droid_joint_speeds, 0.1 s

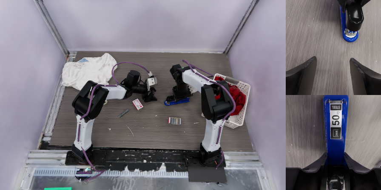R joints 19 113 81 -60 13 98, 342 -188 37, 4 -21 -98, -98 -20 1, 25. L joints -33 120 68 18 44 26, 360 -58 54, 11 -91 -40, -99 -12 1, 56. Camera -166 -1 948, 50 2 -86, 1 -100 -1

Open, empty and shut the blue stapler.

[0.10, 0.27, 0.36, -0.16, 0.04, 0.19, 1.00, 0.00, 0.00, 0.00, 0.01, 0.00, 0.00, 0.38]
